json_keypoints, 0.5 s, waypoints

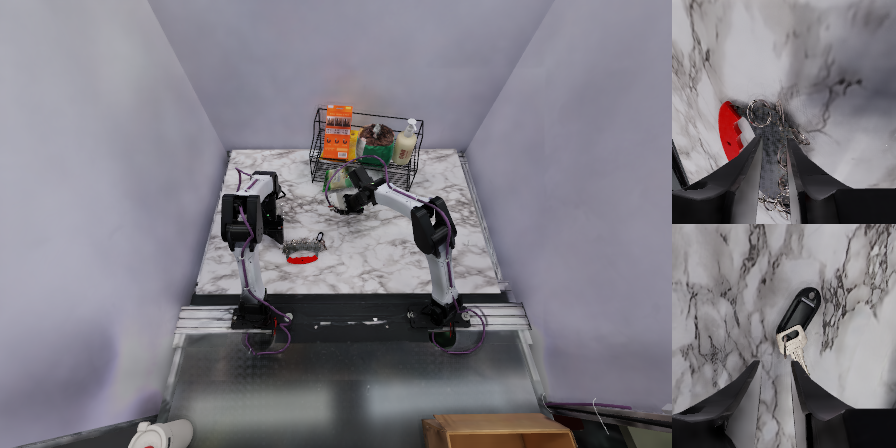R 411 1 38, 12 55 -83, 94 20 27, 21. L 280 264 42, -50 7 -86, 86 13 -49, 17. Camera -162 59 956, 49 -1 -87, -1 -100 1
{"right": {"points": [396.2, -65.0, 137.5, 391.4, -3.3, 32.7, 429.7, 5.0, 43.7]}, "left": {"points": [340.5, 255.6, 145.5, 296.1, 266.9, 33.1, 263.9, 261.8, 51.5]}}

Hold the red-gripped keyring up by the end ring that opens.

{"right": {"points": [399.1, -60.2, 136.2, 397.6, 3.3, 32.4, 434.8, 10.6, 43.9]}, "left": {"points": [338.6, 255.0, 144.4, 297.6, 266.4, 30.7, 264.9, 261.5, 48.1]}}
